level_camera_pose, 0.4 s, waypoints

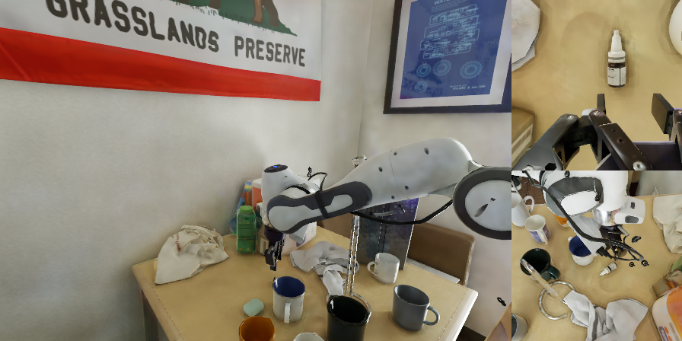R 77 476 756, 6 98 18, -40 18 -90, 49. Camera 573, 0 21 98, 100 -2 0
R519619439506598518460518410049

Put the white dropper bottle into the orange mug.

R521638443503599515458515410050
